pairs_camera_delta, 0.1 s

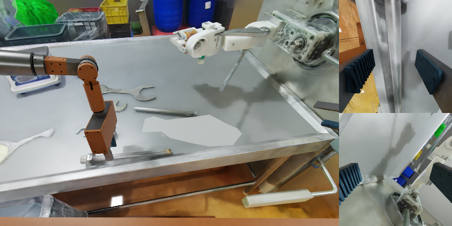R 505 6 526, -37 -24 90, -65 -62 -44, 88. L -208 133 575, 0 82 57, -9 -57 82, 54. Base. Camera 567, 0 -69 -73

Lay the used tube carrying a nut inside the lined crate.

R: position x=+0 y=+0 z=+0 rotation rx=+0.1 ry=-0.1 rz=+0.1 | L: position x=+12 y=+4 z=-6 rotation rx=-0.3 ry=+0.8 rz=-0.6
